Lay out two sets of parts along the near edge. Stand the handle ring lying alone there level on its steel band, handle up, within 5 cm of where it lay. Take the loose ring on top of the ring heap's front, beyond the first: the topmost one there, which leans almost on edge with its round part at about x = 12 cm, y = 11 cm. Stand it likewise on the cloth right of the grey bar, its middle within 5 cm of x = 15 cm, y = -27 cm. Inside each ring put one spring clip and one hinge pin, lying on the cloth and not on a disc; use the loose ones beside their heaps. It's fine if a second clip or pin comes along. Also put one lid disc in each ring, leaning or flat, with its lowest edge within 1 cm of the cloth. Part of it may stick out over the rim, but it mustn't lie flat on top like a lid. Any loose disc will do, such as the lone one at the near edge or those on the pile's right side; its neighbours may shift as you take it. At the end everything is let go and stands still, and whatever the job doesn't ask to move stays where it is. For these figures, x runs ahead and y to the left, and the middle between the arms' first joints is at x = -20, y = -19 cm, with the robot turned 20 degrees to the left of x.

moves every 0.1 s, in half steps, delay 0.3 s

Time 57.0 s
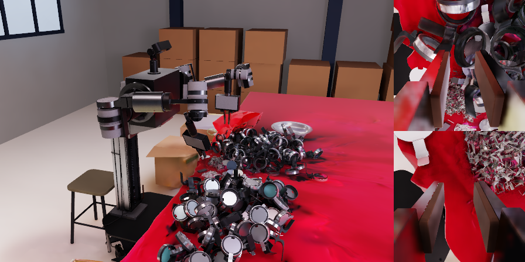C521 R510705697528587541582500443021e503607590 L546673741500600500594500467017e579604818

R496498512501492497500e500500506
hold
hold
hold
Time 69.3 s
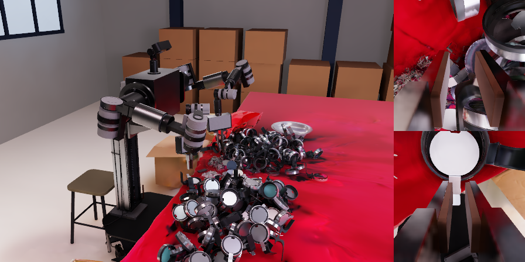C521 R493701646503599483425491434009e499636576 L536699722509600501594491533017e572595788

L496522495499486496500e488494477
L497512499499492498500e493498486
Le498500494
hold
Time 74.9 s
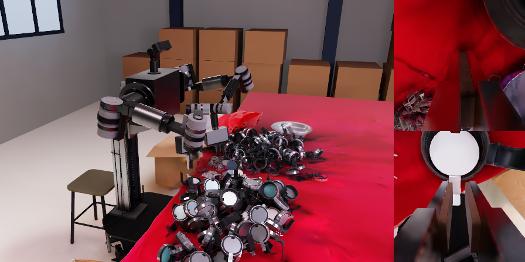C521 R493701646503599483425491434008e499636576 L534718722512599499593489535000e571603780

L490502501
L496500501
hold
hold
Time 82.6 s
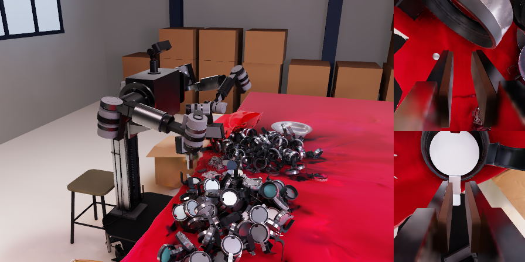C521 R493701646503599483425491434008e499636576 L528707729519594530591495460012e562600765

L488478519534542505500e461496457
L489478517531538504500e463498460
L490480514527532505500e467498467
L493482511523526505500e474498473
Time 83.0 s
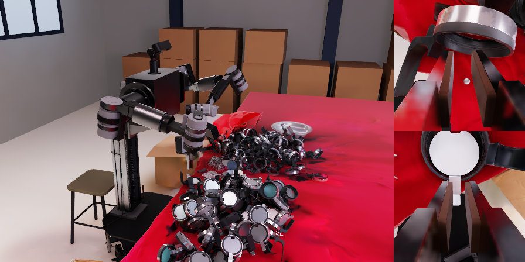C521 R493701646503599483425491434008e499636576 L525702734530584544569512429012e554599754

L494488506516518503500e481500481
L495494504509510501500e488500489
Le494500496
hold
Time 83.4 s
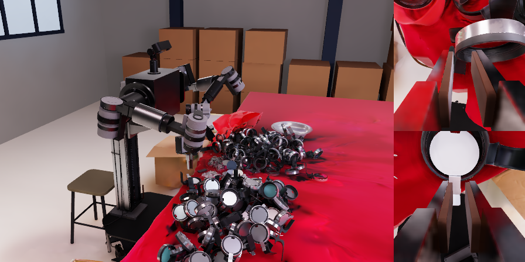C521 R493701646503599483425491434008e499636576 L523698737539576552551529419012e548599748

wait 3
L501508504502500499505
L503516508501498497505
L503520508501498497500e513540500
L503520508503498497500e516550503
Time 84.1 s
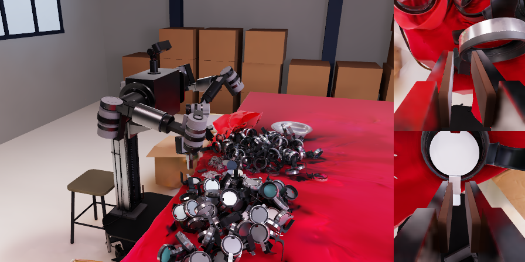C521 R493701646503599483425491434008e499636576 L523698738540575553549531419014e546600746

L501524508502496499505
L503522509502498499505
L506518511
L506518511e519544512
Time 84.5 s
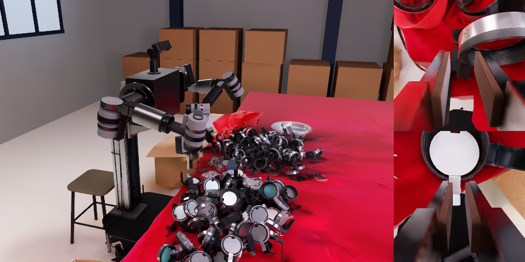C521 R493701646503599483425491434008e499636576 L524702739541573555551532420019e548606746

L508516512e525552517
L505518513
L503510508
L503506503
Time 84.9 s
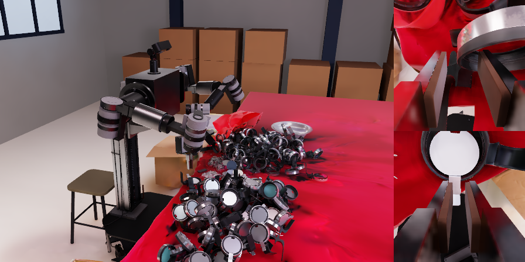C521 R493701646503599483425491434008e499636576 L526706742541572555551532420022e550612748

L504506505e513536512
L501504504499498498495e512534511
L496504501500498500495
L500500500500500500492
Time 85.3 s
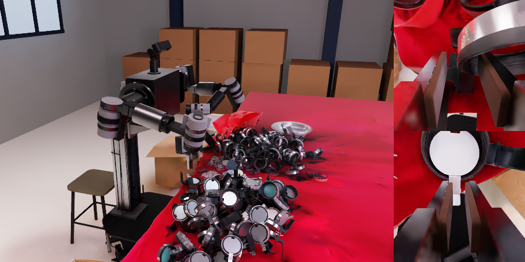C521 R493701646503599483425491434008e499636576 L527708743541572555551532420022e552616749

L500500500500500500492
L500500500500500500494
L500500500500500500495
L500500500500500500495
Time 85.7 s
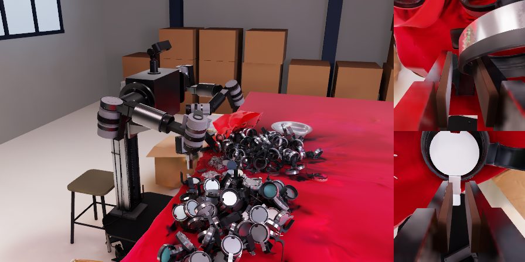C521 R493701646503599483425491434008e499636576 L526709744541572556552532421013e554619750

L500500500500500500495
L500500500500500500495
hold
hold
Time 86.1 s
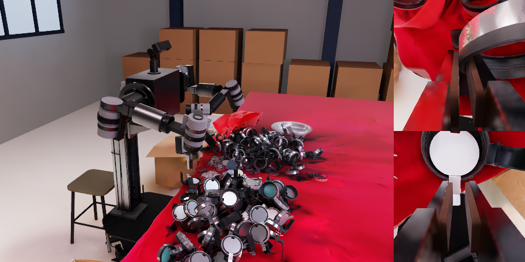C521 R493701646503599483425491434008e499636576 L526709744541572556552532421005e554619750

L499494496500500500506
L496486495
L495482493
L495480491e503516503
L493480492e504522505
L491484493
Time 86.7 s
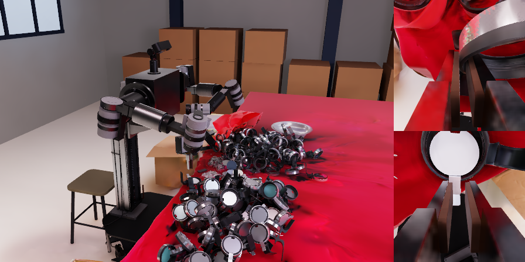C521 R493701646503599483425491434008e499636576 L526707743541572556552532421005e554619750

L493484492
L495484491
L499490496e501512502
Le503516503
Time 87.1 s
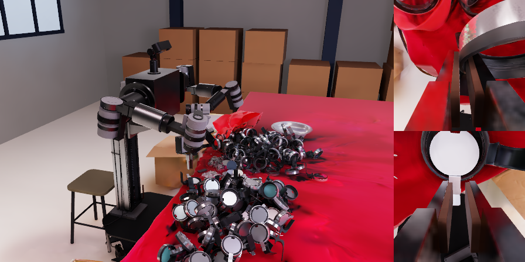C521 R493701646503599483425491434008e499636576 L524702741541572556552532421005e554620750

hold
hold
hold
hold
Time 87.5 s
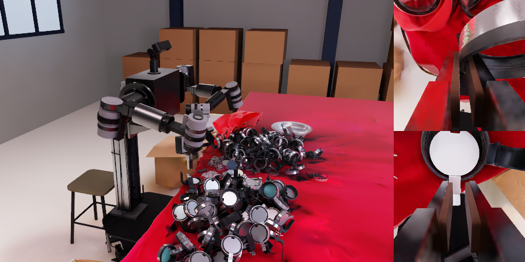C521 R493701646503599483425491434008e499636576 L524701741541572556552532421005e554621751

hold
L498508501491498505500e514502516
L495526498471490519500e549504559
L490534491450480533500e582506611
L486520484435474538500e594510651
L481496475431474537500e583512668
L483478476441478532500e557512648
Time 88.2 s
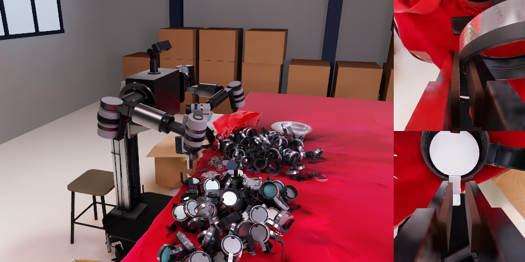C521 R493701646503599483425491434008e499636576 L523705740530584545553524419005e561622760

L491478486462486520500e530508597
L499490498487494507500e510504535
hold
hold
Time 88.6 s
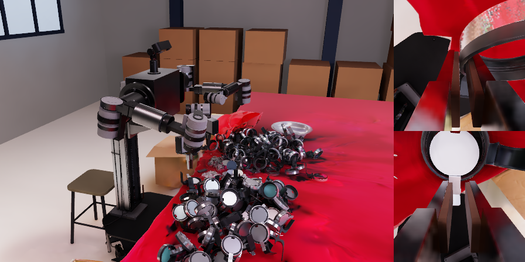C521 R493701646503599483425491434008e499636576 L518704734501600503564502423005e576624790

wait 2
L500510500
L500520500
L501524502
L501524502
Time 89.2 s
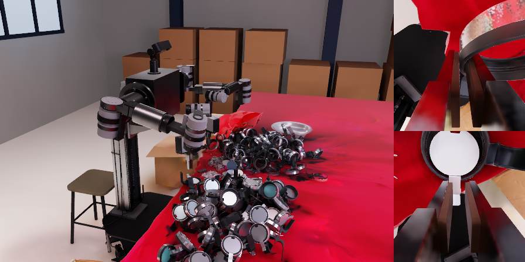C521 R493701646503599483425491434008e499636576 L518703734499600500565500424005e577625794

L503522503
L504520505e498530507
L506516506e499530509
L506514506
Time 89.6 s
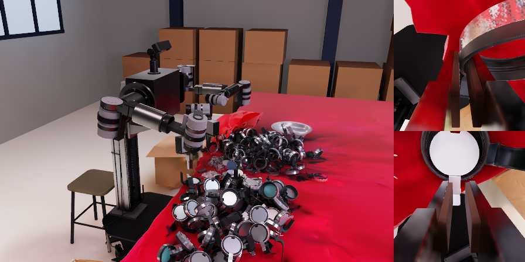C521 R493701646503599483425491434008e499636576 L519708734500600500565500424005e577628795

L509512507
L510512509
L507512508
L507512508e500524513
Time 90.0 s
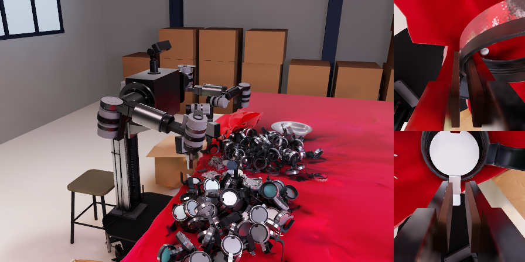C521 R493701646503599483425491434008e499636576 L520712735500600500565500424005e577632797

L506512506e498526511
L504512505
L506510504
L504508505
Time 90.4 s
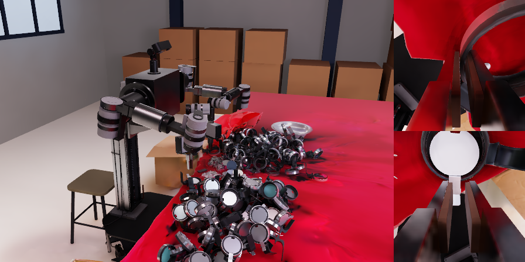C521 R493701646503599483425491434008e499636576 L522714737500600500565500424004e577635800

L501504502499500498514
L500502500500502500514
L500500500500502500505e498510501
hold
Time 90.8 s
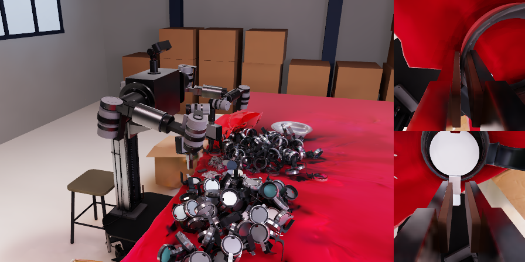C521 R493701646503599483425491434008e499636576 L523716738500600500565500424008e577637802

hold
hold
L500490500
L500478500
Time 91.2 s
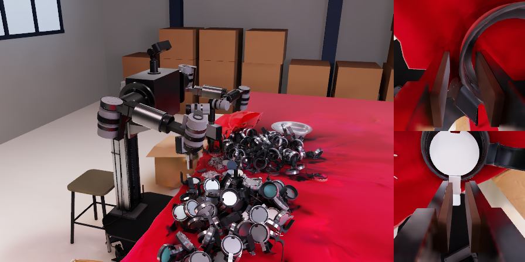C521 R493701646503599483425491434008e499636576 L523716738500600500565500424018e577638802

L500474500
L502474499
L502474499
L500474500e499502498
